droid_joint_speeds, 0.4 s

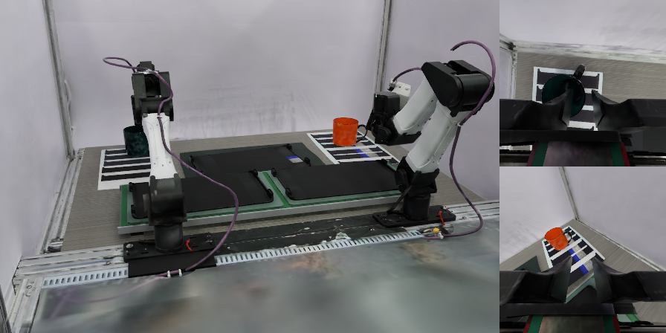R joints 4 63 11 49 40 16, 317 -381 147, 82 -58 -4, -57 -79 -24, 45. L joints 1 147 139 -33 -3 -2, 650 323 93, 74 7 -66, 8 -100 -1, 38. Camera -914 343 565, 90 -22 -38, -24 -97 0

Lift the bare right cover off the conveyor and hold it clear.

[0.10, 0.33, 0.46, -0.48, -0.24, -0.01, 0.57, -0.05, -0.13, 0.22, -0.36, -0.01, -0.04, 0.56]
